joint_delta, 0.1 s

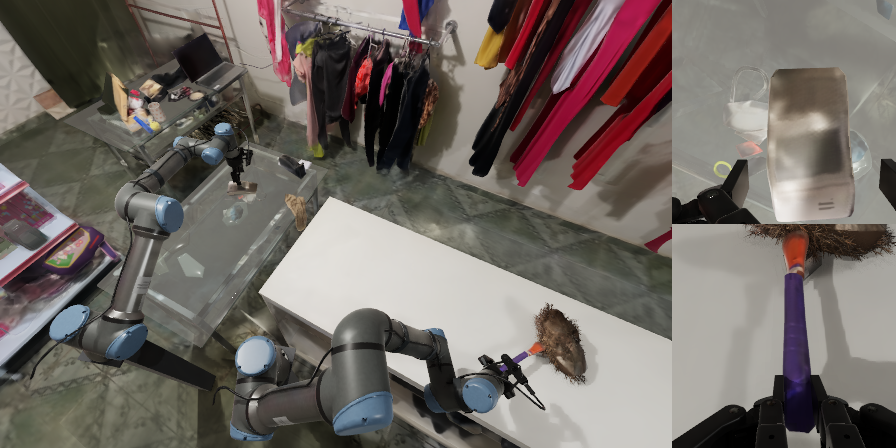R joints -168 -132 -96 -1 107 -19, 105 -1089 67, 41 -56 -72, -81 -59 0, 20. L joints -95 -154 -34 -82 90 74, 854 93 33, 0 0 -100, -98 -18 0, 88. Camera -160 -572 1163, 58 9 -81, 16 -99 0

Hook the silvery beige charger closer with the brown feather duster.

R501516469516499499480
